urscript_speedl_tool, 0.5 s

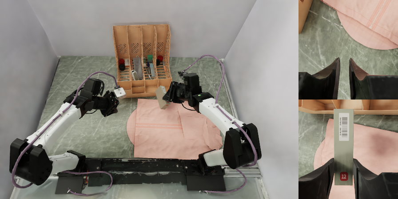R 122 805 500, -51 64 58, 84 50 19, 30. L -140 797 422, 64 69 33, 45 0 -89, 13. Camera 947, 3 86 52, 100 -3 0

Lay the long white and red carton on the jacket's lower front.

speedl(in_tool([-0.109, -0.036, -0.011, 0.25, -0.08, 0.18]), a=5) # right
rq_move(255) # right
speedl(in_tool([0.000, 0.000, 0.000, 0.00, 0.00, 0.00]), a=5) # left
rq_move(220) # left
